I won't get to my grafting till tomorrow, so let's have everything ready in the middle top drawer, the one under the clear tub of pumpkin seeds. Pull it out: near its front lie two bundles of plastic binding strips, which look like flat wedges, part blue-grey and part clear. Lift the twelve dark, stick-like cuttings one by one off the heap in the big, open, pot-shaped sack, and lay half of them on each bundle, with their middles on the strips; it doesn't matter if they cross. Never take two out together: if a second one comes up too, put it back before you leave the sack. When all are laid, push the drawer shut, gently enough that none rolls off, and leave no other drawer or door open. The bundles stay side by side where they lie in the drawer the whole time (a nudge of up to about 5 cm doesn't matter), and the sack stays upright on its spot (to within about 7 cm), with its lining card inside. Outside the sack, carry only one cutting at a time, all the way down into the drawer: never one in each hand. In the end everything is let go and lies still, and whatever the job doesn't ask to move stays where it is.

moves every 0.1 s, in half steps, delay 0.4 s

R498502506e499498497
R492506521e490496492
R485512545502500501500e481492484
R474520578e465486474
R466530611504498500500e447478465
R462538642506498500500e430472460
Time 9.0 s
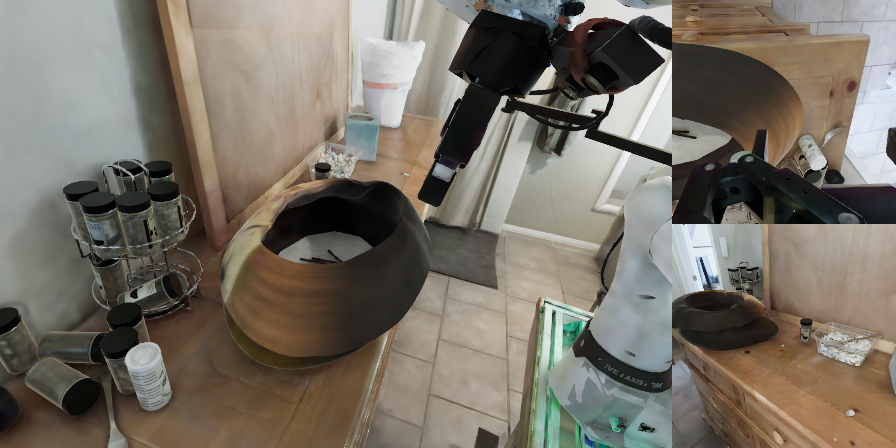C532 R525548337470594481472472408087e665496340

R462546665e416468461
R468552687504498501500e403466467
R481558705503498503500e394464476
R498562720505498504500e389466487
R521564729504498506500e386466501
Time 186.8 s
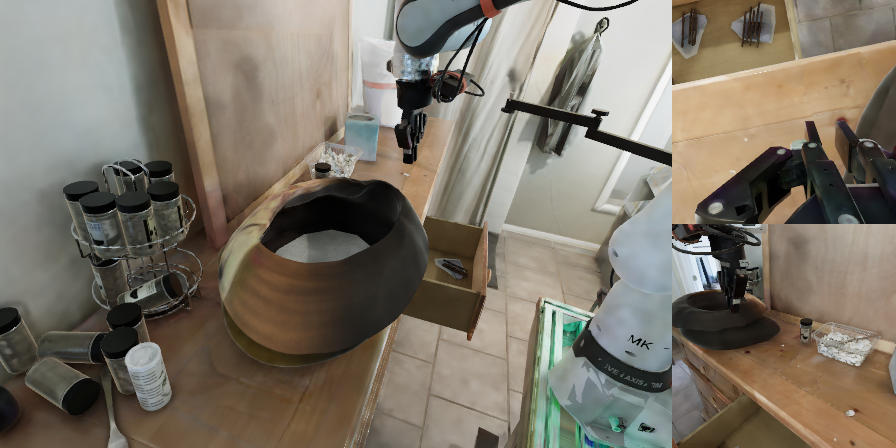C532 R543581449512599496451502413018e612484363

R393486332495494507500
R395504335495494507500
R397522340495494507500
R411568369495498507500
R423608395495502507500
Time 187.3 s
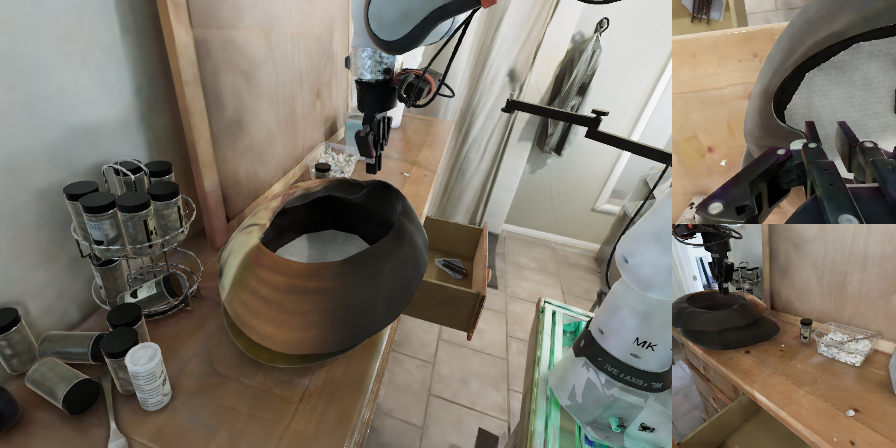C532 R520578422510600498458502409018e611483357

R444628433494504504500
R459632461493504502500
R469604480493504502500
R472578485495504502500
R475544486497504503500
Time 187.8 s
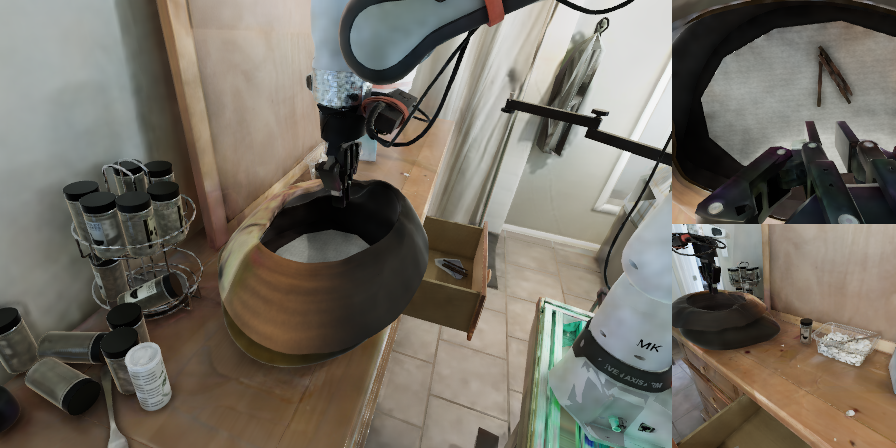C532 R506585398507600500463503407018e609484354

R478522485
R481510484
R481506484
R482506485
R485506488
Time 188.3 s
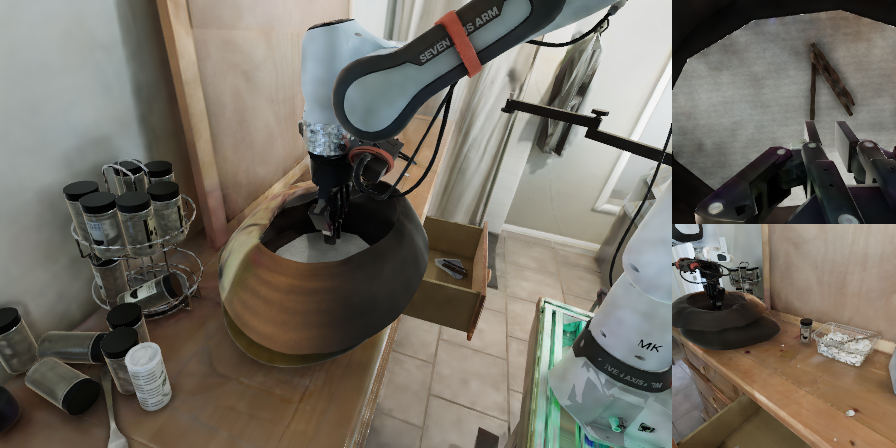C532 R503601396508600498462501407018e603485361

R490506492
R494504500
R497502503
R498500506
R499498504
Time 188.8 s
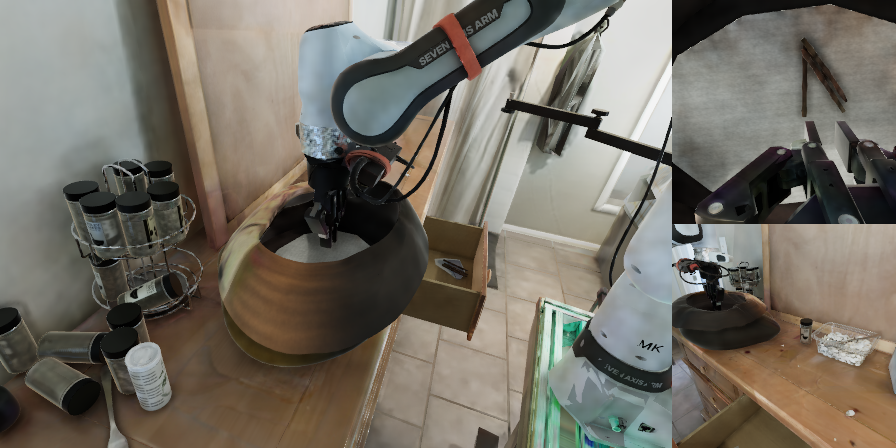C532 R502601394507600498461501408018e603485362

R497496503
R498496499
hold
hold
hold
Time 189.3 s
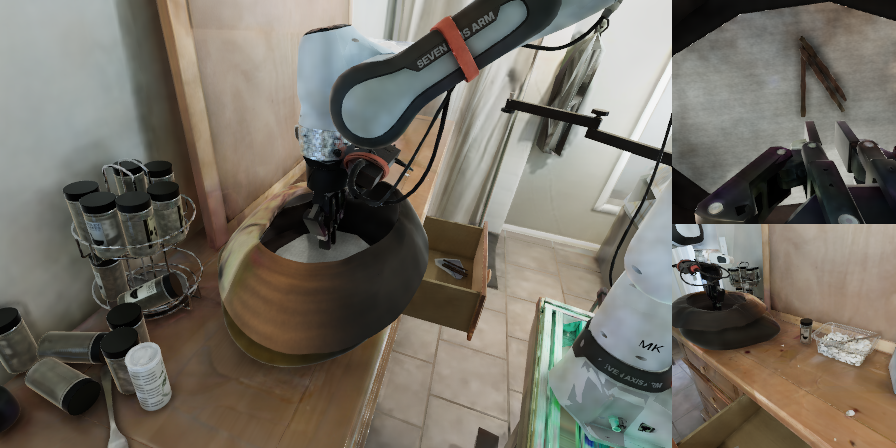C532 R501602394506600497461500408018e602485362

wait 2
R512520502
R521542506498498499500
R523554507
R519558507
R511566504
R507572503
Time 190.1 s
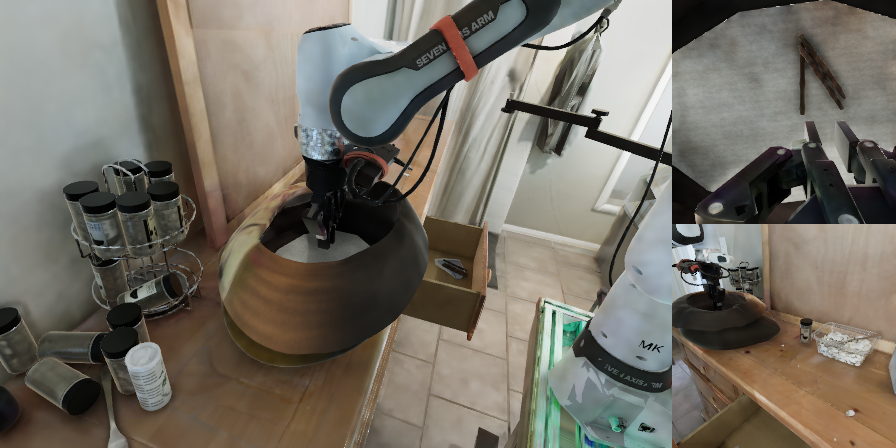C532 R501603394506600497461500408018e602486363

R504570501
R503566499
R501554498
R501544498
R500534500
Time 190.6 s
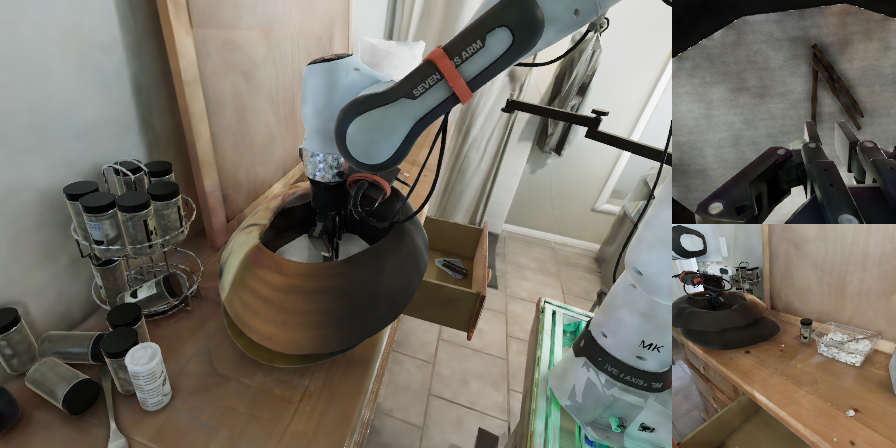C532 R504613395507600496462500408018e599487367

R500528500
R503524499
R503522499
R503516499
R503514499
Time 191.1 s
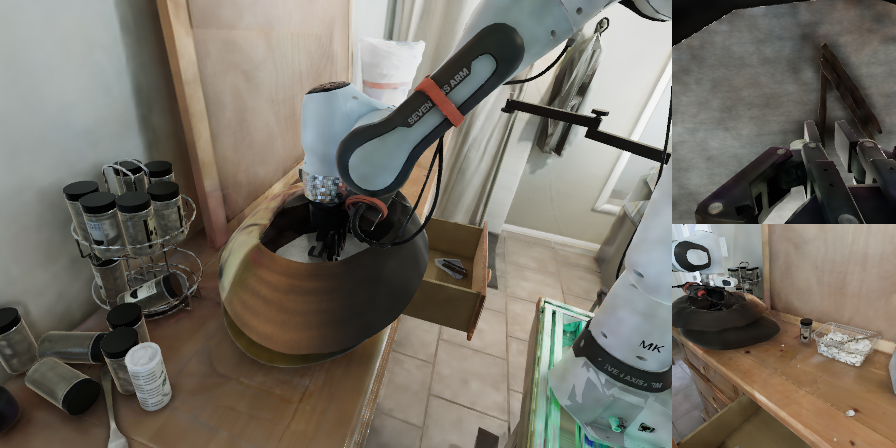C532 R504622395508600496462499407018e595489372

R503512499
R503512499
R503512499501502503481
R503512499501502503481
R503514497501502503485
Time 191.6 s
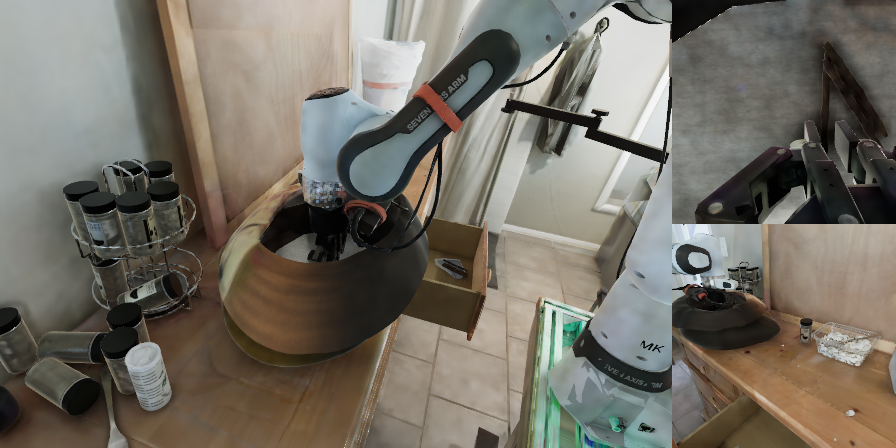C532 R504624395508600496462499407018e594490373

R505512493499500502495
R505512491499500502495
R505512493499500502495
R505512493
R505512493
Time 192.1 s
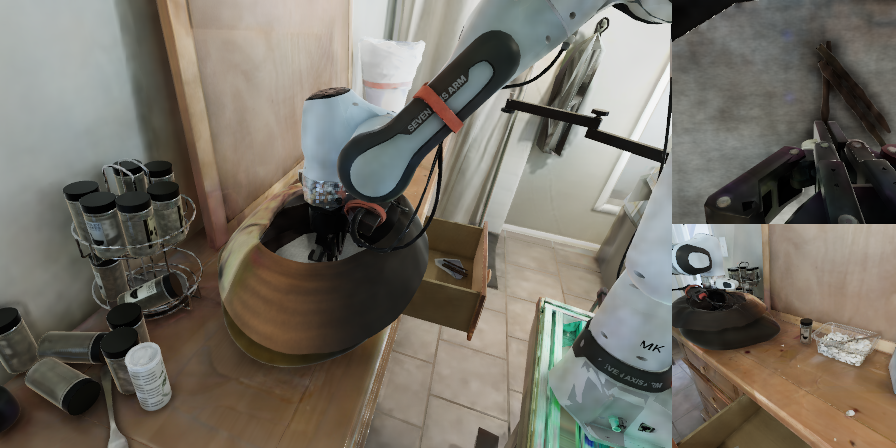C532 R503624396507600497462500408004e595490373

R505512493
R505512491
R505496493
R505478491
R505462491
R505444491
R505412493
R509386493
R512364492
R514354492
R516374491
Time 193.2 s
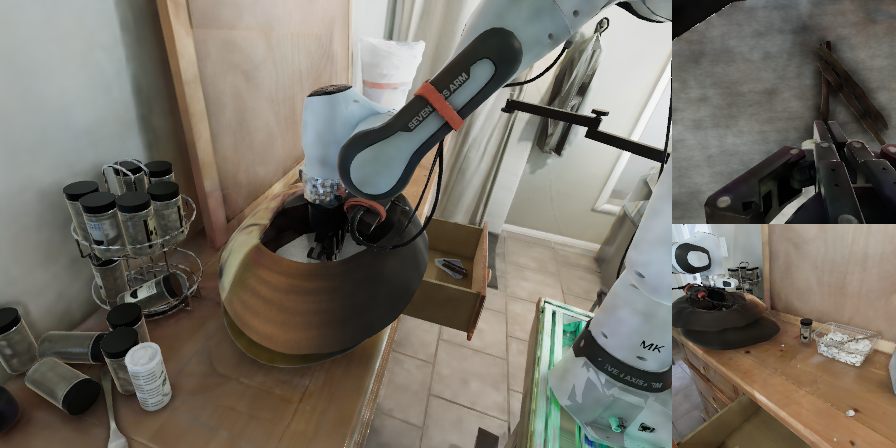C532 R503622396506600497461499408004e596489371

R517398489497496497495
R517434489497496497495
R517462489495494496495
R515478489495494496495
R513482488493494497495
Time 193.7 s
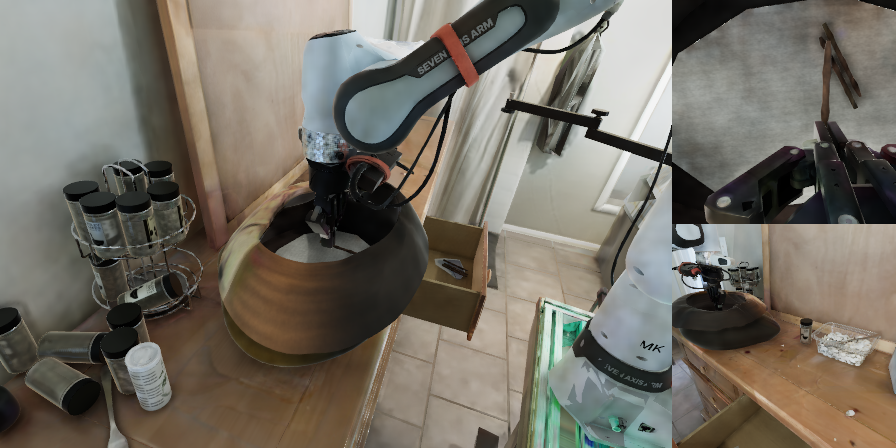C532 R502602396505600499460501408004e602485362

R513482488493496497495
R513482488493496497495
R509482493
R506486496
R503490497
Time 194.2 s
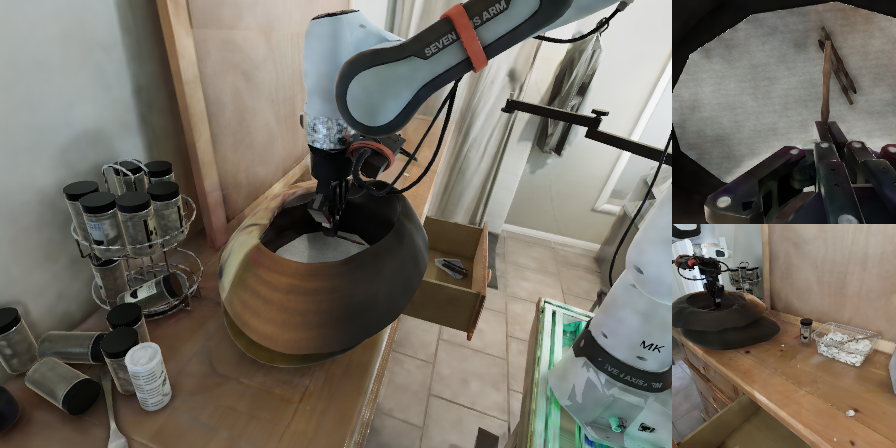C532 R503598396505600499460501408004e605485359

R503496499
hold
hold
R499504502
hold
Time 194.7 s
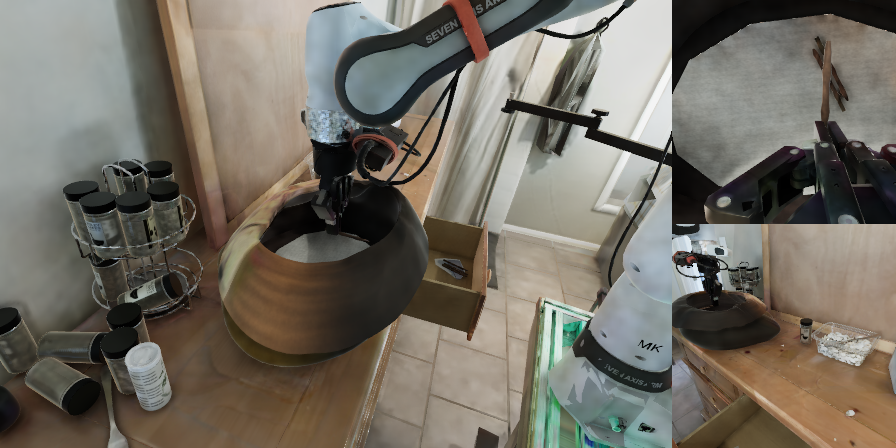C532 R504596395506600496462499408004e605484358

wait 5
R501478503
R502454505
R515410523
R526370542
R553372580503502503495
R575392611504504506495
R595438631503506508495
R604474641502506507495
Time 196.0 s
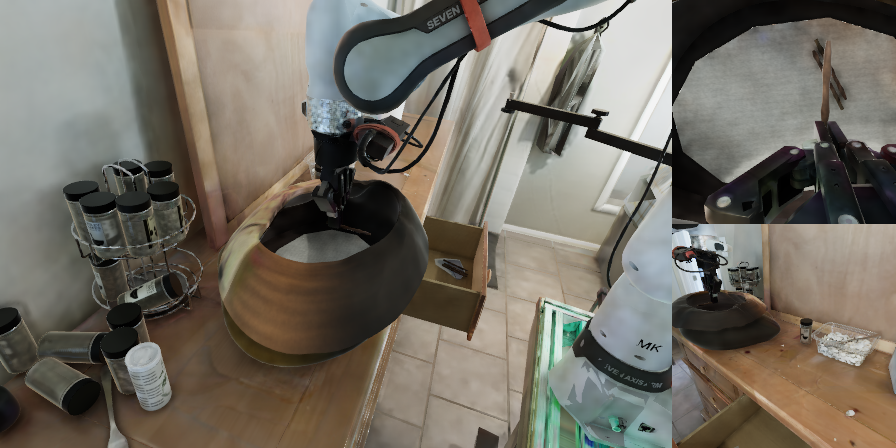C532 R505590396507600496461499408004e607484357

R608500643500506506495
R608510643502506507495
R601512642503506508495
R596512645505506510495
R593512648505506510495
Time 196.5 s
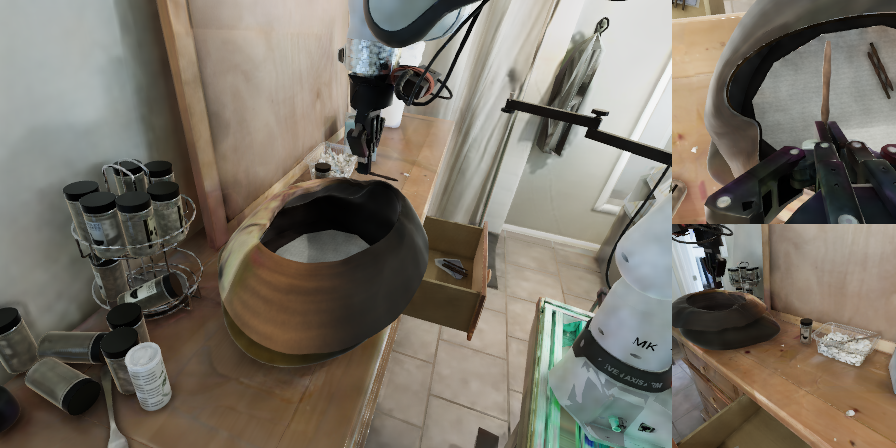C532 R519575418504600497459499409004e613483352

R592514651505506508495
R590516655505506508495
R586516660505506508495
R586518664506504507495
R588520667506504507495
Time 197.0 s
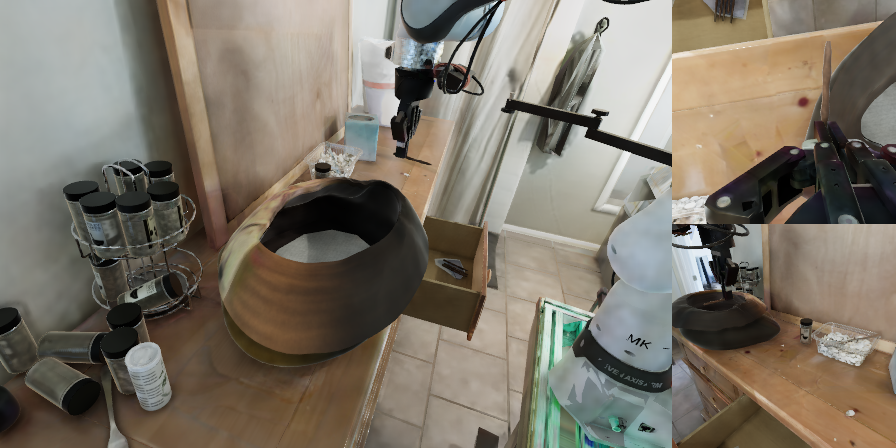C532 R540576445500600496454497411004e615483356

R593536665507504505495
R597548660507506505495
R601574642508506501495
R605592628510508495495
R602616602513510490495
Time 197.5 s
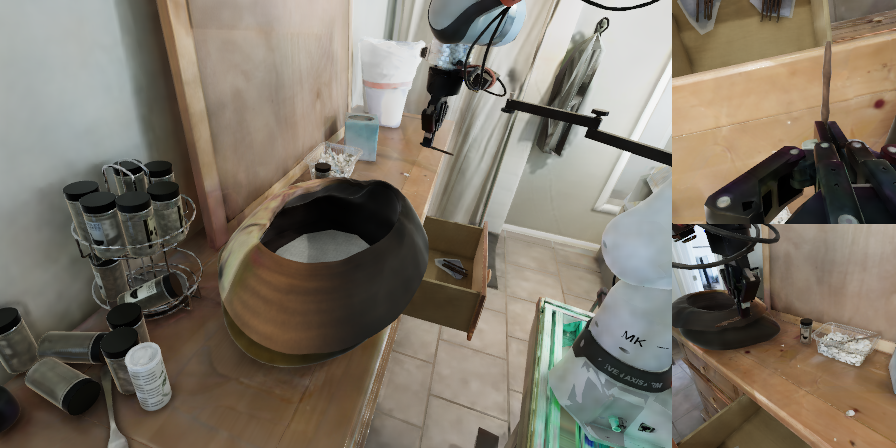C532 R560579471494600497450494414004e615484367

R597632581515510484495
R589646552515510482495
R585656531516512481495
R573664516516514481495
R565668510516516481495
